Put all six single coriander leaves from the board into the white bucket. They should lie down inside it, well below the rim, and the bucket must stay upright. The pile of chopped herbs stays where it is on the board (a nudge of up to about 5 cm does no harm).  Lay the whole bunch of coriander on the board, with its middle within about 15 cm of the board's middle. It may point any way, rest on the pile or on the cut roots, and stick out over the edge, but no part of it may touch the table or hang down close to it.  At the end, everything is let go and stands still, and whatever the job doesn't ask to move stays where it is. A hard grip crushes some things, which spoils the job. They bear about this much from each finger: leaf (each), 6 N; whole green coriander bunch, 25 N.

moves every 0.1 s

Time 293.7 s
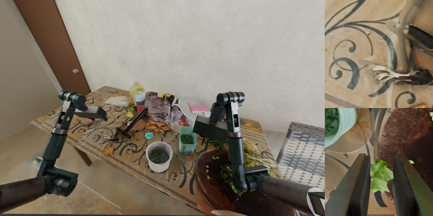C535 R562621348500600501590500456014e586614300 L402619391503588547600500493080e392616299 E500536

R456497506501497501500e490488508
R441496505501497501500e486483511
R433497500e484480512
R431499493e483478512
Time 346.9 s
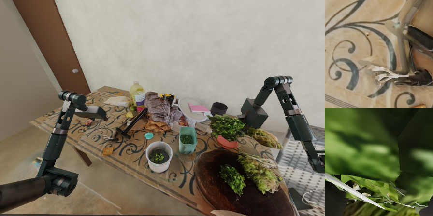C535 R624611368501600501525499597039e650588303 L402619391503588547600500493080e392616299 E500536

R498504494502503500500e506503493
R497507488502505499500e512505488
R494511480503507499500e517507482
R491515472503508499500e521508476
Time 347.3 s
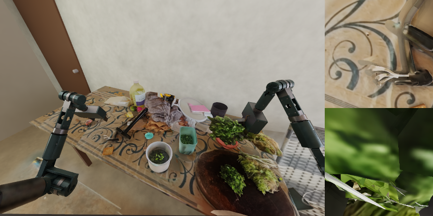C535 R622614362501600505534495594039e655590298 L402619391503588547600500493080e392616299 E500536

R487518464502508500500e522507473
R485519457501508500500e523505471
R484521450499507500500e523502470
R483521446498506501500e522500471
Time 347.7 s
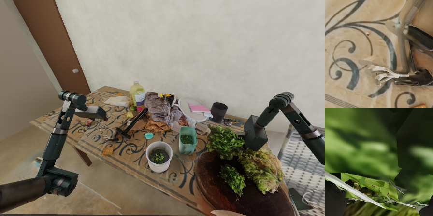C535 R614622342501600506545494589038e665590286 L402619391503588547600500493080e392616299 E500536

R485519446497506500500e519498474
R487516450496504500500e515497479
R490512461496503500500e511497484
R499505475497502499500e497517493
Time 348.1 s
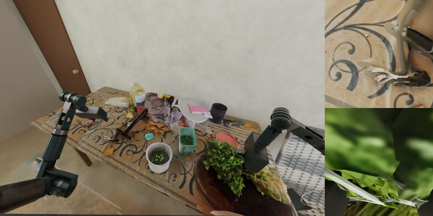C536 R603640321499600501551499586038e670588273 L398630390504588547600500492080e387626297 E500536

R504499490e481554500 Le500504506
R503501500e473578503 L500503501
R500498499e471582505 Le500504505
R500501502e470585504 L500503501
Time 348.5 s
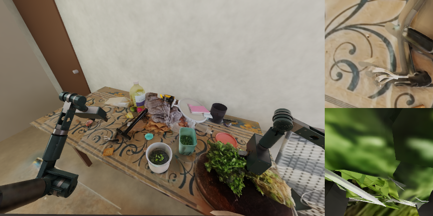C536 R604640319500600501552499586038e673581272 L397630390503588547600500492080e387626297 E500536

Re471583505 Le499503506
R500502500e471583504 L500501501
R500498498e471581505 Le499503507
R501502502e470585504 L500502502
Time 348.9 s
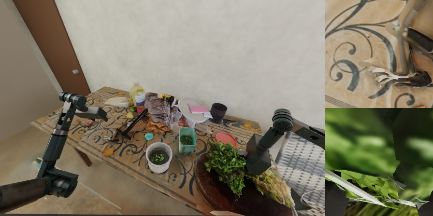C536 R604640320500600501552499586038e673581272 L397629391503588547600500492080e387626297 E500536

R500498498e470584505 Le499503507
R500501501e471583504
R500498499e470583505 L500499499e498503506
R500502502e470586504
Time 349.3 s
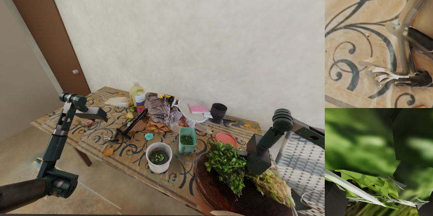C536 R604640320500600501552499586038e673581272 L397630391504588547600500492080e387626297 E500536

R500498498e471582505 L500498499e499503507
R500502501e471584504
R500498498e471583505 Le498503506
R501502502e470586504
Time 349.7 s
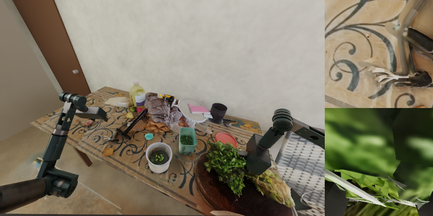C536 R604640320500600501552499586038e673581272 L397630391504588547600500492080e387626297 E500536

Re470584505 Le499503506
R499502501e470584505
R500498499e471582506 Le499503506
R501502502e470585504
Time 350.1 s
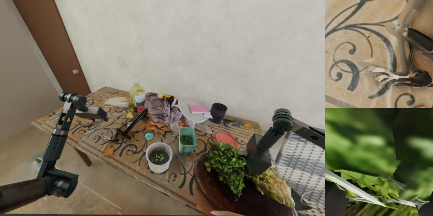C536 R604640320500600501552499586038e673582272 L397630391503588547600500492080e387626297 E500536

R499498498e471582505 Le498503506
R500502501e471584504
R500498499e471583505 Le499503506
R500502502e470585504
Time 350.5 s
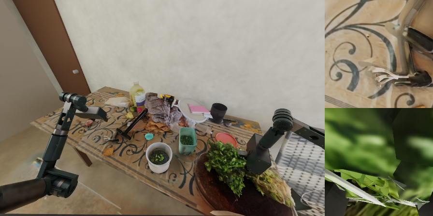C536 R604640320500600501552499586038e673582272 L397630391504588547600500492080e387626297 E500536

R499498498e471582505 Le499503506
R500502501e471583504
R500498499e471583505 Le498503506
R500502501e471584504
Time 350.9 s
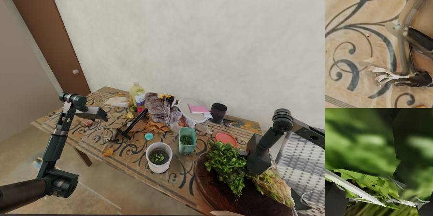C536 R604640320500600501552499586038e673582272 L397630391504588547600500492080e387626297 E500536

R500498498e471582505 Le499503506
R501502502e470585504
R500504498
R500514501e500499498 Le500498497
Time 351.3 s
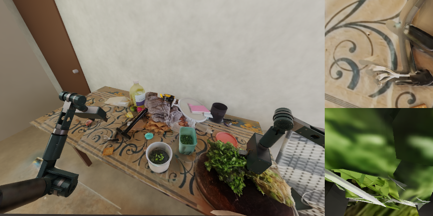C536 R604640320500600501552499586038e673581272 L397629390503588547600500492080e387626297 E500536

R500510499499500500500e500494498 Le500495495
R501506498 L500497499
R501509500
R500510499
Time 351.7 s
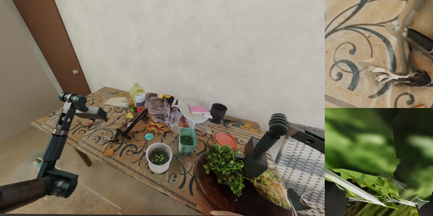C536 R604647320500600501552499586038e673582271 L397630391504588547600500492080e387626297 E500536

R500509499
R500505499499500500528
R500501499499500499528e500494501
R500499500500500500509e501494501
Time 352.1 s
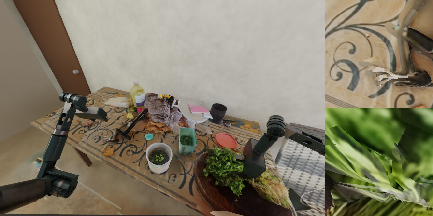C536 R604649319500600500551500586066e673582271 L397630391504588547600500492080e387626297 E500536

hold
hold
hold
R500489500
